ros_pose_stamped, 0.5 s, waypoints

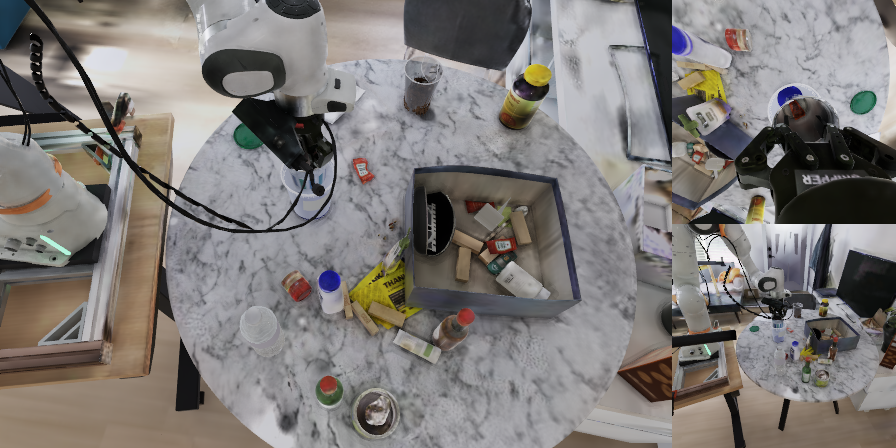R 472 74 178, 0 1 -100, -61 79 1, 49. Camera 489 -434 880, 4 45 -89, 100 -7 0
pose: {position: {x: 0.4719, y: 0.0745, z: 0.1785}, orientation: {x: -0.321, y: 0.947, z: 0.004, w: 0.001}}
gripper: {position: 0.0495}

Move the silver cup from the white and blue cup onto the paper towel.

pose: {position: {x: 0.4708, y: 0.0737, z: 0.2565}, orientation: {x: -0.314, y: 0.949, z: 0.003, w: -0.001}}
gripper: {position: 0.0492}
